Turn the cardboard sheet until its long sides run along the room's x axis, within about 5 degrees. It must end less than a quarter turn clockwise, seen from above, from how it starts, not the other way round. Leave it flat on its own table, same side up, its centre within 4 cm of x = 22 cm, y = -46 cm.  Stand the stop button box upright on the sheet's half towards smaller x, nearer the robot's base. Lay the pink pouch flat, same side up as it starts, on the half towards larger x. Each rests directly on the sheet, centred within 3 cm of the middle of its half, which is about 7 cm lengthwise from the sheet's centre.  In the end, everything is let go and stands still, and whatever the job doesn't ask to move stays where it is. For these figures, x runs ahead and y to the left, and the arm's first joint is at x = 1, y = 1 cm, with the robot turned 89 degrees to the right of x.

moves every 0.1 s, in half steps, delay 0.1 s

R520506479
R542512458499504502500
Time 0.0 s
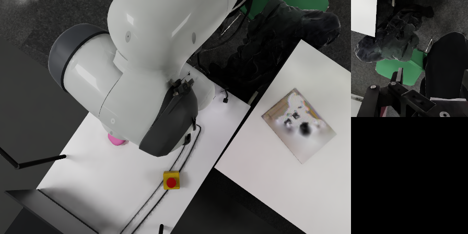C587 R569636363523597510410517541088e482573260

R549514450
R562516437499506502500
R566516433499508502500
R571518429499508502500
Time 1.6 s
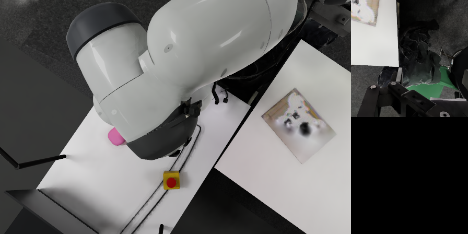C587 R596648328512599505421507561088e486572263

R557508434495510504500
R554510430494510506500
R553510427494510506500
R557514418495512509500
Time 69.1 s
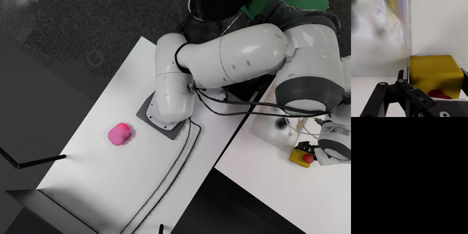C587 R644738222490598485585501447074e567605280

hold
hold
hold
hold
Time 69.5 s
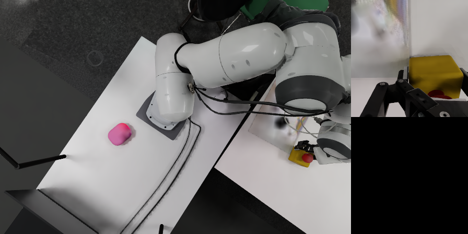C587 R643738223490598485584500446074e567604281

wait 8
R502500497
R502500497
R491500499500504500500
R482500503500508500500
R476500504500510500500
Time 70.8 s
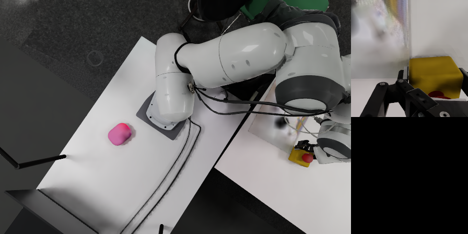C587 R644738223490598486584500446074e567604281

R470500507500510500500
R467500508500508500500
R467500508500508500500
R468500511499508502500
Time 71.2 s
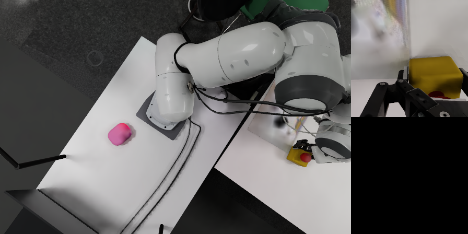C587 R641738224490599487582500443074e566603281

R468500511497508501500
R473500509497506501500
R479498508
R484498504
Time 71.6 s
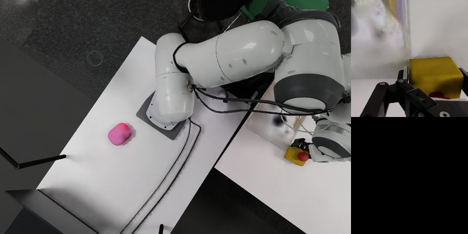C587 R639738225490599487580501441074e565602281

R487498502
R487498502
R488498500
R488498500
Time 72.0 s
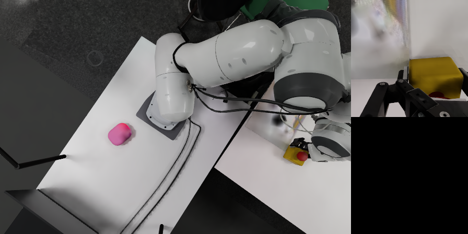C587 R638738225489599487580500440074e565601282

R493498500
R496498500
hold
hold
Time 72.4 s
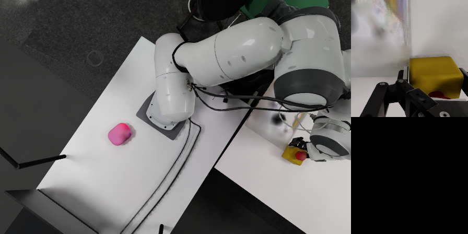C587 R637738225489598486580500440074e565601283

hold
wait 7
R503502499500500500505
R503502499500500500505
R503502499500500500505
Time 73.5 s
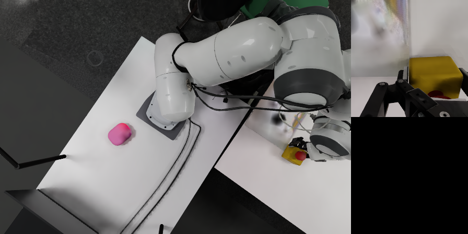C587 R637738225489598486580500440079e564601283

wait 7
R498502492
R494502487
R490502482
R487502478
R486502477
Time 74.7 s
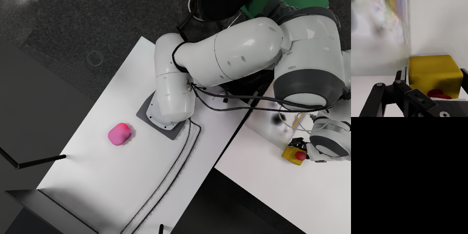C587 R636738224489598486579500439079e564601282

R483502478
R484502481
R485502486
R489502491
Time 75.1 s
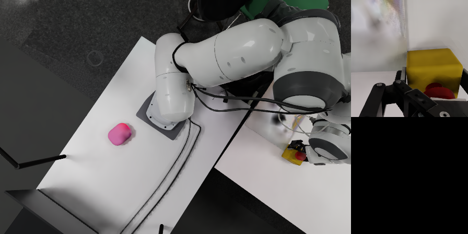C587 R635738222489598486578500438079e564601281

R490502494
R490502497
R490502497
R490500497
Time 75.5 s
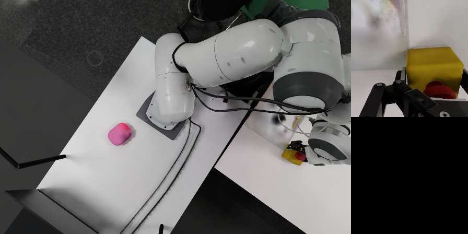C587 R635738221489598486579500439079e564601281

R495500497
R497498498
hold
R501496503
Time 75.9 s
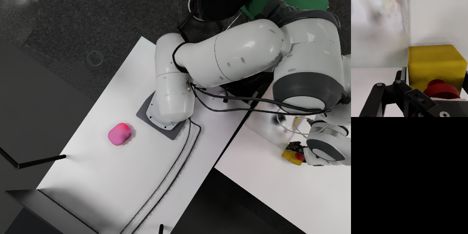C587 R634738221489598486580500440079e564600281

R501496503
R501496503
R500498504
hold
hold
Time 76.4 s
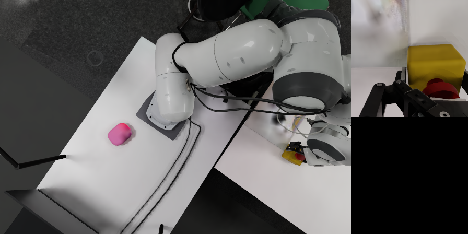C587 R634738221489598486580500440079e564600281

hold
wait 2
R501500503500500500460
R501500503500500500460
R501500503500500500460
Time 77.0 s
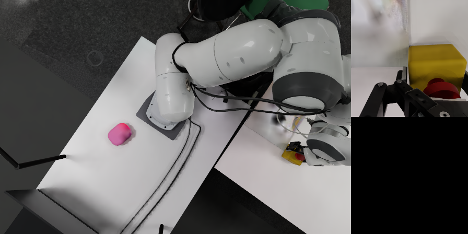C587 R634738221489598486580500440073e564600281

R501500503500500500460
R501500503500500500460
R501500503500500500460
hold
